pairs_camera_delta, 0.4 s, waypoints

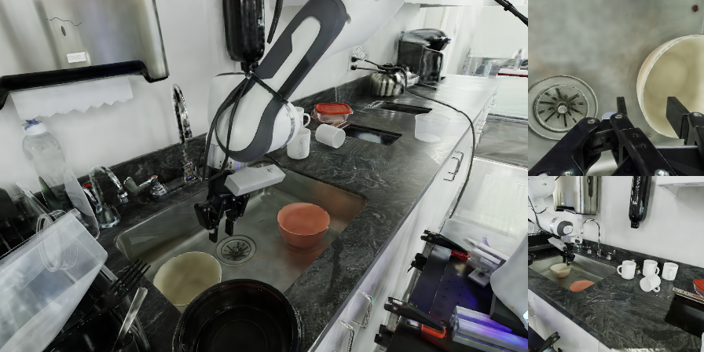R -97 131 647, -12 93 34, -67 18 -72, 41. Camera 570, -3 -87 -49

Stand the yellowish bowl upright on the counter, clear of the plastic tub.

position x=-20 y=+42 z=+18 rotation rx=+0.2 ry=-1.1 rz=-1.1 grip=+1
